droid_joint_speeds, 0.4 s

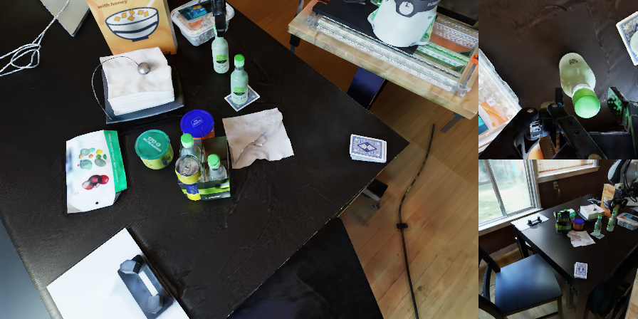R joints -28 17 -18 -132 10 147 -7, 356 -384 157, 0 1 -100, 73 68 0, 50. Camera 892 80 731, -37 -28 -89, -60 80 0

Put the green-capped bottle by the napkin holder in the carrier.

[0.00, -0.01, 0.00, 0.00, -0.01, -0.01, 0.00, 0.43]
